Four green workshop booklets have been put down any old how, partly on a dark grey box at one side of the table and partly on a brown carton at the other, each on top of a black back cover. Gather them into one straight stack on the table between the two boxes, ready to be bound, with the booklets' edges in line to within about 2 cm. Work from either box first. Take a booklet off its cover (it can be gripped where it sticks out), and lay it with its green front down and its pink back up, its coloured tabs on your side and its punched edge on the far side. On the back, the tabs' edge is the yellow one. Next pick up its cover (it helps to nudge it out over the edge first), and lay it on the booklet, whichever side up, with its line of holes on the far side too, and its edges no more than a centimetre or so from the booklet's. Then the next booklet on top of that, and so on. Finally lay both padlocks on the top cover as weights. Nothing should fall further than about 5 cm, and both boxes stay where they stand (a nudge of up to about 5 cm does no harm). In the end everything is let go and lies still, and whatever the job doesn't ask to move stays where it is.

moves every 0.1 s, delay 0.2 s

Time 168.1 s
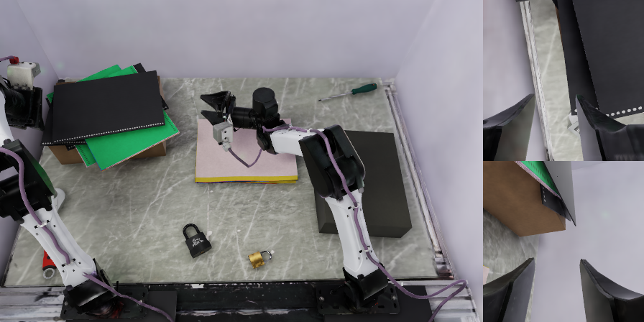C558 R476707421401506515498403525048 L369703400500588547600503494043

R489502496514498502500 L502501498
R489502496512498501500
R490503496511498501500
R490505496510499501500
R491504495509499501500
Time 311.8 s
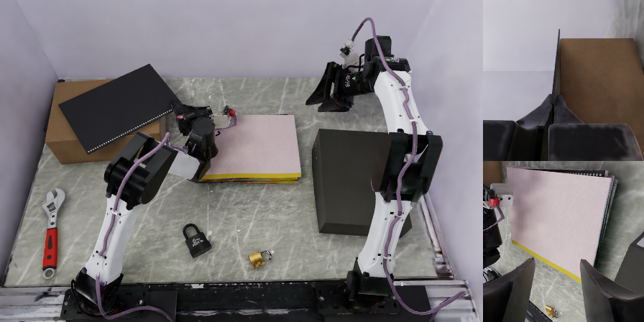C558 R555697417437567539575565510048 L458712430465501594500600499002

L495457495
L494459494503498499498
L495469495503498499498
L496479496
L496483496
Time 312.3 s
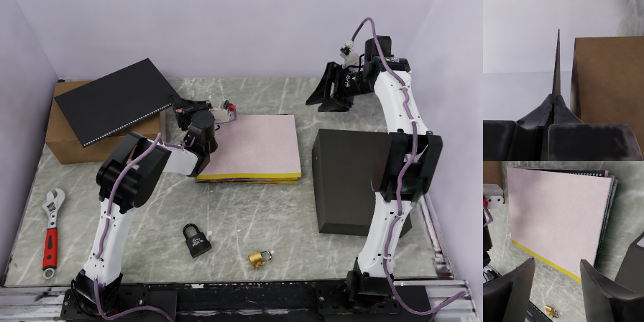C558 R555697417437567539575565510048 L458705430465502594499600498002

L496482496
L496482496
L496482496
L496482496
L496485497
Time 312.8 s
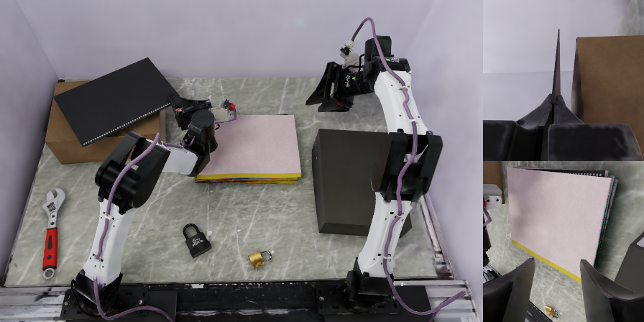C558 R555697417437567539575565510048 L458705429465502594499600497002

L497492498
L499500499
L499506500
L500506500
L500506500
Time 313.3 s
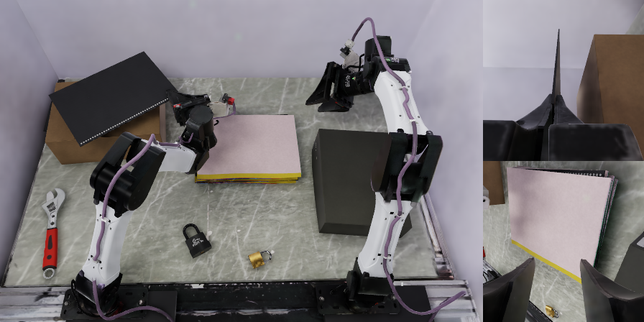C558 R555697417437567539575565510048 L457699429464499593501600501002

L500506500
L500506500
L500506500
L500506500
L500506500
L500506500
L500505500
L500504500
L500504501
L500503501
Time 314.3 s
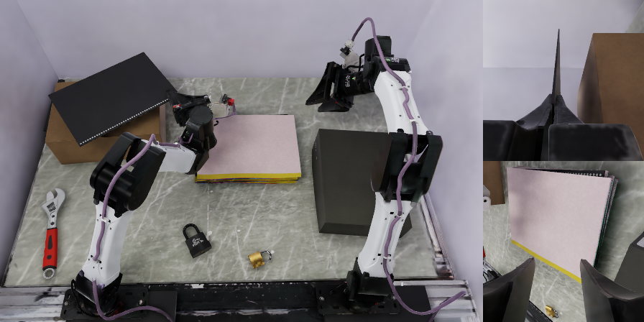C558 R555697417437567539575565510048 L457699428464500593500600500002

L500503501
L500503501
R498498497498499502500 L504501498499503499498
R496495493496499504500 L507499496500505499498
R491489484493498508500 L513494490500511497498
R487482478490497512500 L521486486502517495498
R482475470486496517500 L530475480504523491498
R478468465484495520500 L537461477507527488498
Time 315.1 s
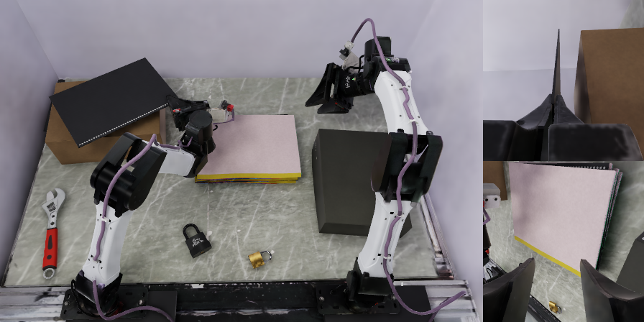C558 R554697416436567537574566509048 L456703427465502594498600497002

R482473472487496517500 L534460483508522488498
R480471470485496518500 L535462481508523488498
R479468469484496519500 L535468478507524488498
R475462466482496522500 L536471470505528488498
R474460464480495523500 L539464467507530486498
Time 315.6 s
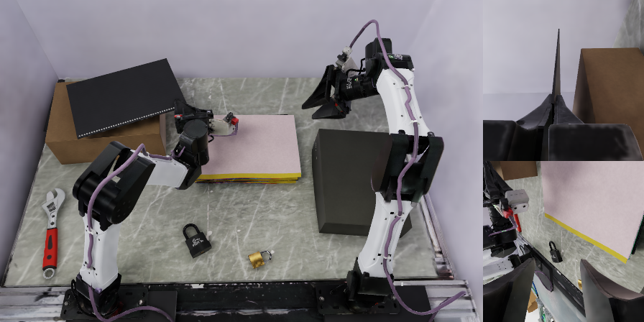C558 R548690406423559523561579500048 L464700420490505599503600495002

R474459465479495523500 L542457465508531484498
R473457466480495523500 L542458463508532484498
R474463472482495520500 L541461460507532485498
R477470476484496517500 L539462457507532485498
R483478483488497512500 L538461454507532485498
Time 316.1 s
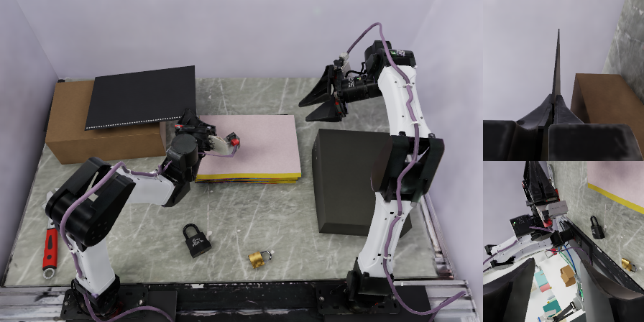C558 R542678396411544510542589485048 L473696408520505598510599492002

R488484490492498509500 L537460452507532485498
R492488493495499507500 L530464464507525487498
R493490495496499505500 L529465463507524487498
R493492496497499504500 L528467460506525487498
R493493496497499504500 L523472463505521489498
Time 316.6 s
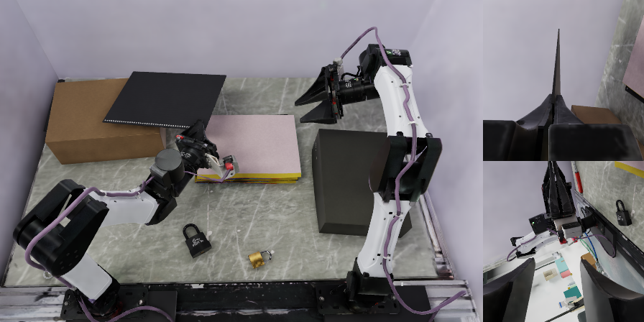C558 R538674392407536505534591477048 L482691395548501588517598490002

R494494496498499503500 L523466458506523488498
R496495497498499503500 L523464455507524488498
R498497498 L520469460506521489498
L521469456506523489498
L521468453506524489498
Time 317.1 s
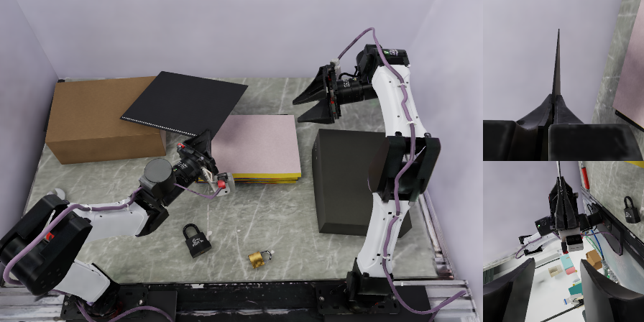C558 R537672391406533503531592475048 L488687383567495574522596486002

L517472457505522490498
L517470453505523489498
L517468451505525489498
L515473455504522490498
L514472451504523491498
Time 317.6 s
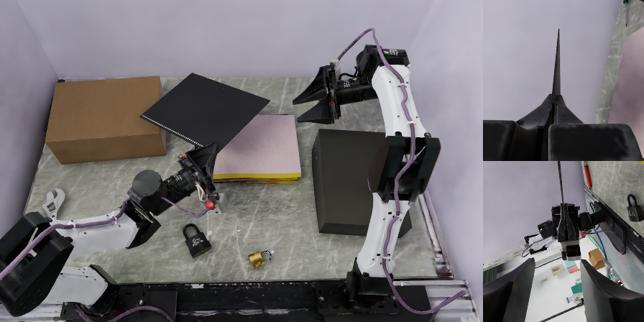C558 R536671391405532503530592474048 L492682371580489559526595483002

L514472448504525491498
R501502501 L511477457504521492498
L509479461503519493498
L508482464503517494498
R499502501 L507484469502514495498
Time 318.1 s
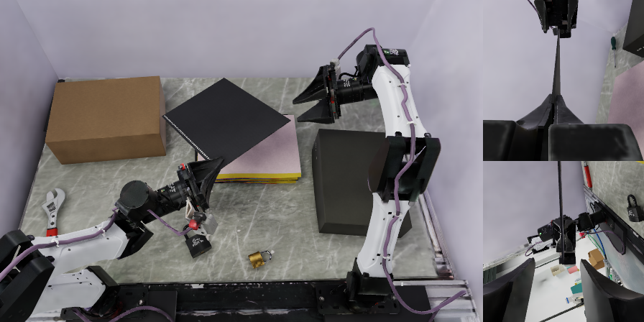C558 R536671391405532503530592474048 L496677357591481537528593478002

R498503501 L505484475503511495498
R492505501 L503486483502507495498
R486508502 L502489488501505496498
R476511502 L502489489501504496498
R472510500 L501489491502504496498
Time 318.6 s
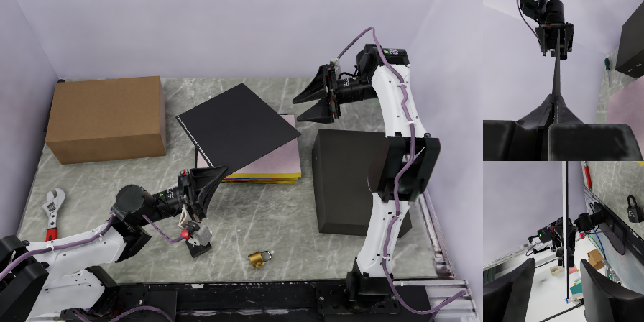C558 R536671391405532503530592475048 L498675350594479526528593476002

R476504501503501499500 L501489491502503496498
R480501503504502499500 L501490492502503497498
R485501505504503499500 L501492494501502498498
R487504504503503498500 L500495497
R488505503502502498500
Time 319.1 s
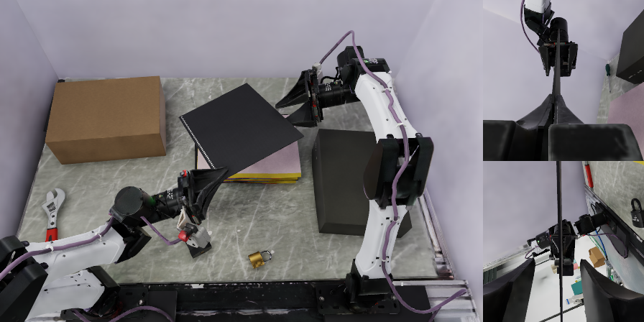C558 R526675391405531500530592474048 L499673348594476523529593476002

R489504503502502498500
R491504502502502497500 L500501502
R492505502502503497500
R492504501502503497500
R494504501502503497500
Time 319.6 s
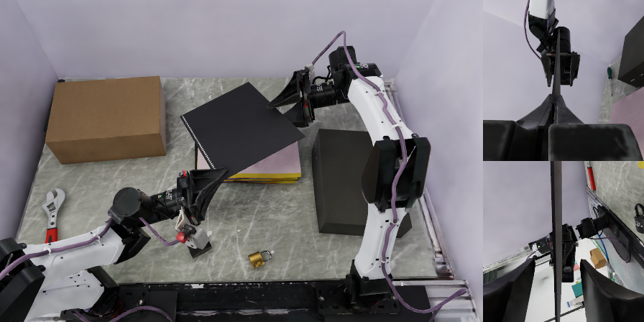C558 R522676391405530500529592474048 L498672347594475522530592476002

R496503501503503497460
R498503502503503497460
R499503501502503497462
R500502500502502497490
R500502500502502497500
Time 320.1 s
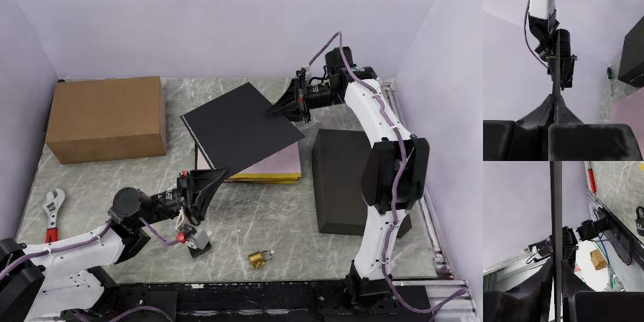C558 R520677392405530501529592474009 L498672347594475522530592476002

R500502500502502497500
R500502500501502497500
hold
hold
hold
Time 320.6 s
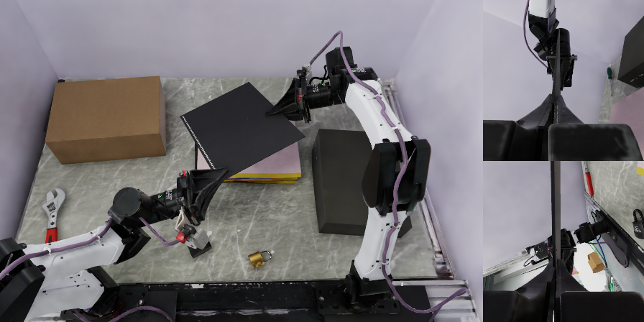C558 R520677392405532503530592475002 L498672347594475522530592476002

hold
hold
hold
hold
hold
hold
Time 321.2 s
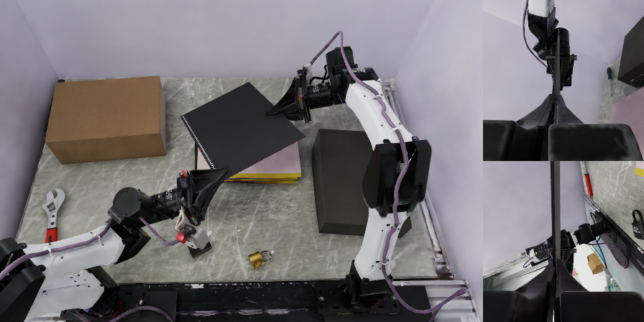C558 R520677392405532503531592475002 L498672347594475522530592476002

L501500500500500500540
L501500500500500500540
L500499500500500500540
R501497499 L499497500501499499513
R502496500 L499496500501499499509
R502496500 L499496499
R502497500 L498496500
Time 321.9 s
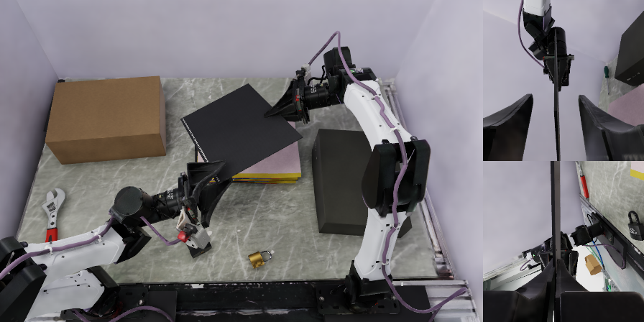C558 R519678392406535504533591475002 L499673348595477522529592475050

R502497500 L498497500
R502497500 L498497500
R501497499 L498497500
R501497499 L498499500
R500498499 L491501499
L486504498
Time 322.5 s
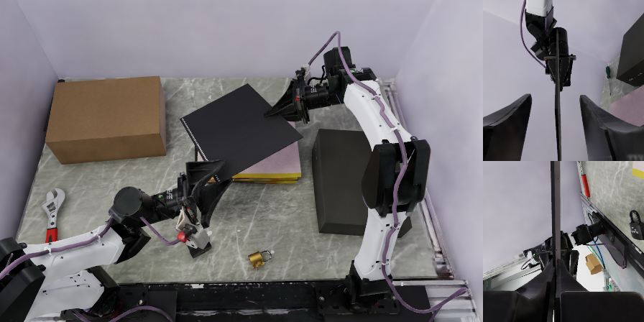C558 R519678391406534503532591475002 L499672348594476523529592476051

R500499500501500500498 L475509496
R500499500 L466517496497499502500
R500495500506500497498 L463521504493497503500
R500491499511500495498 L465518511490495504500
R500487498516500492498 L470516522486492505500
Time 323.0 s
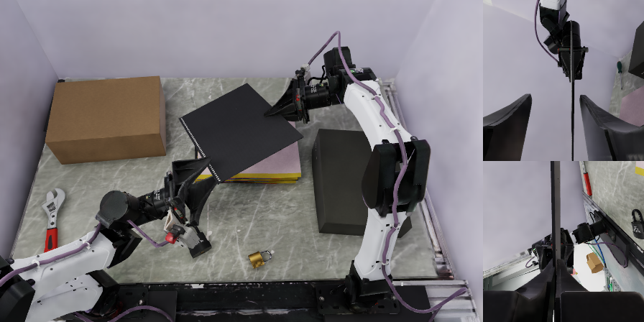C558 R519677391406533503531592475002 L490670348592472526533592481051

R501483499522500489498 L472515531483488505500
R502483500521500489498 L480515529483490505500
R501484500523500488498 L480510533483488504500
R500488499523499486498 L477508537482486504500
R500493499520499487498 L478507533484487503500
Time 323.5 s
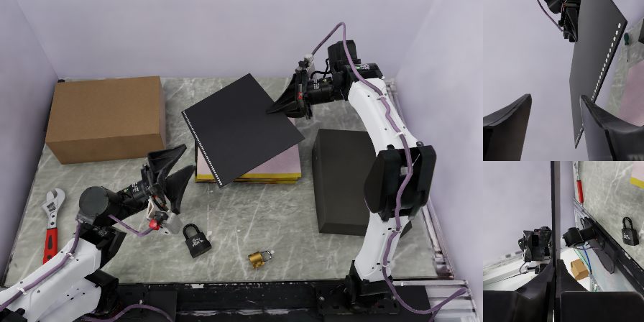C558 R520672391407537508536593489002 L478669356588477541534592479051

R500491499523499486498 L478506530485488503500
R501491499525499485498 L480509527486489503500
R502490500528499484498 L485511521487492502500
R503488500531498483498 L490511515490494501500
R504489502532498483498 L495513509492497501500
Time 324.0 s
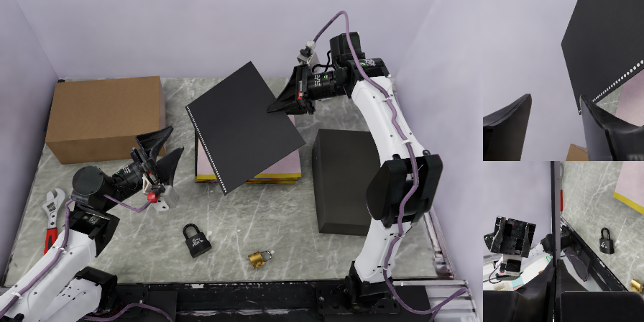C558 R520669390411544515546588510002 L471667366582485556535590474051

R505491504532498482498 L496512506493498501500
R506493505532498482498 L497509505495499500500
R506495507532498482498 L497507505496499500500
R506496508532498482498 L497505504497499500500
R507498510533498482498 L498504504497499500500
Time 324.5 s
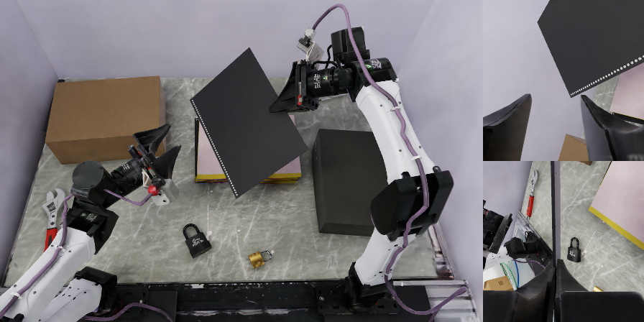C558 R521665387418550525557573539002 L469669368580489559534589471051

R507501511532498482498 L499503502
R507503512532499482498
R507502513532499482498
R507501514533499482498
R507499515533498481498
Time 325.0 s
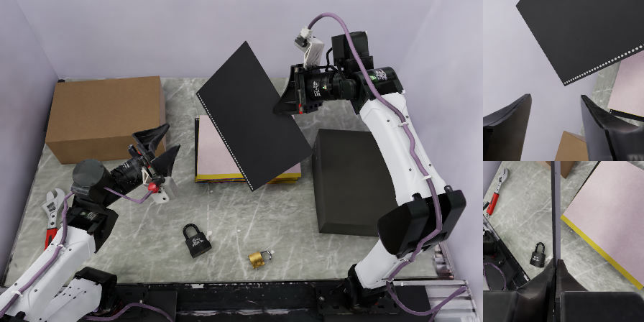C558 R523664386424553537563547561002 L469670369579490560535588469051

R507499516533498481498
R507501517533498481498
R507503517533499481498
R507503517532499481498
R506501518533499480498
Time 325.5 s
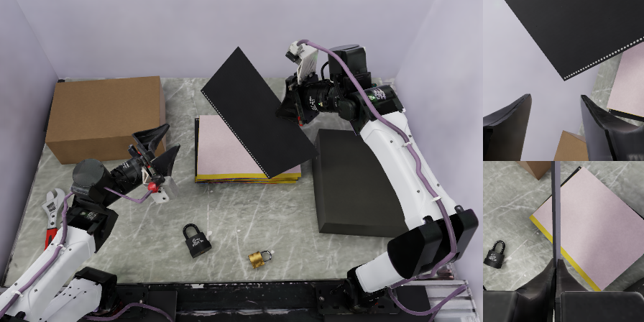C558 R525666384430553548563515576002 L469670369579490560535588468051

R505501520533499480498
R505503521533499480498
R504506522533499480498
R503507522533499480498
R500508523533499480498
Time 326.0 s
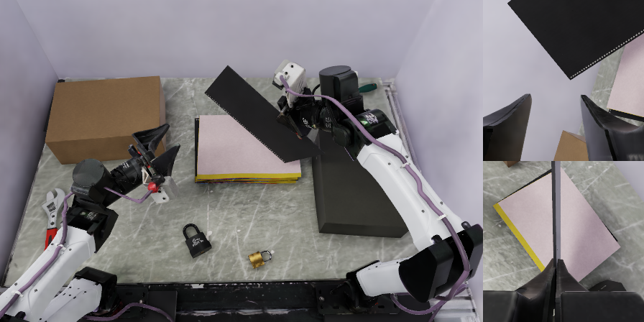C558 R525671384436551557556480580002 L469670369579490560535588468051

R498508524533499481498
R496510525533499481498
R495512525533499481498
R493515525533499481498
R492516524534499482498
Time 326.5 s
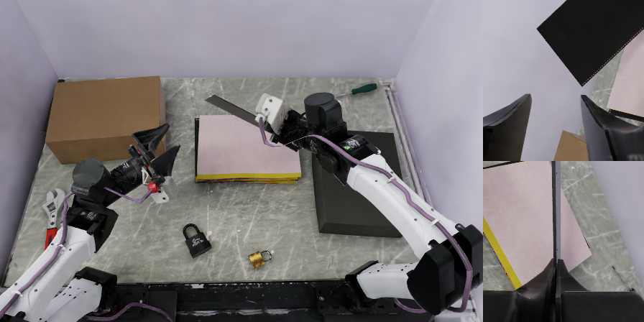C558 R524683386440548564540448576002 L469670369579490560535588468051

R490519523533499483498
R489523522532499483498
R492514521526501487498
R493513517526501488498
R494512514526501490498
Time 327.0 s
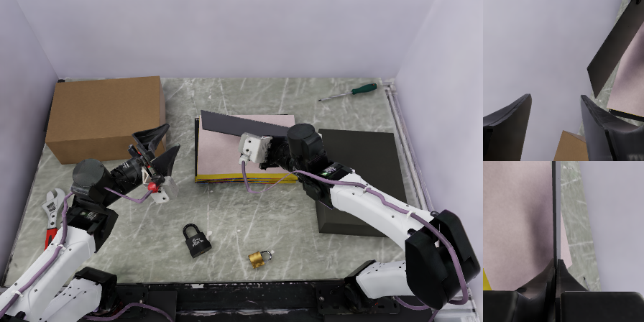C558 R520698387442542570518423561002 L469670369579490560535588468051

R495512511523501491498
R496516508521501492498
R498508508520502494498
R499506506519503495498
R500500506515504496498
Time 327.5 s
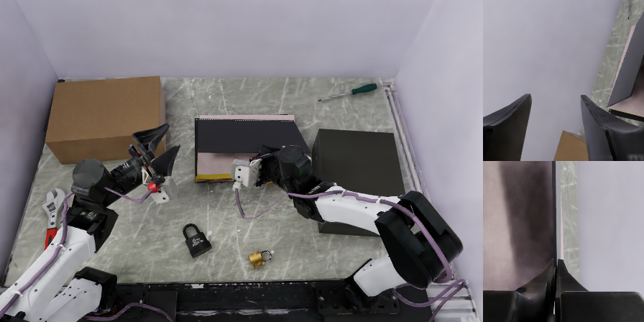C558 R518709388442536573503411546002 L469670369579490560535588468051

R500498507514504498498
R502497507512505499498
R503501506510505499498
R503504504508505499498
R503499505508505499498
